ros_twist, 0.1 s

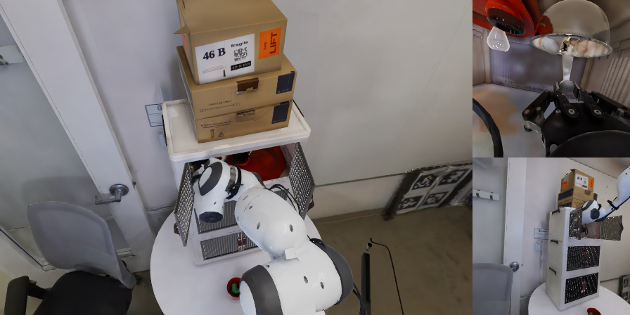R 812 -58 707, 97 -23 -10, 21 96 -16, 36. Camera 29 126 1492, 63 -26 -73, -39 -92 0

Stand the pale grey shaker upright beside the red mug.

twist: {linear: {x: -0.124, y: -0.020, z: 0.011}, angular: {x: 0.03, y: 0.00, z: -0.01}}
gripper: {position: 0.015}
